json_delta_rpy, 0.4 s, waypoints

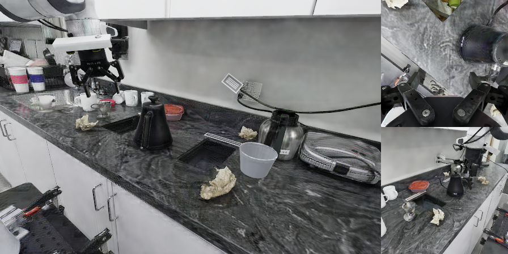R 379 106 199, 14 -7 -99, 71 -69 15, 88. Camera 20 -467 356, 78 50 -37, 56 -83 7

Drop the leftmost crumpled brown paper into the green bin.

{"arm": {"position": {"x": 19.0, "y": 90.9, "z": -8.5}, "rotation": {"roll": 1.7, "pitch": 5.7, "yaw": 29.6}}}
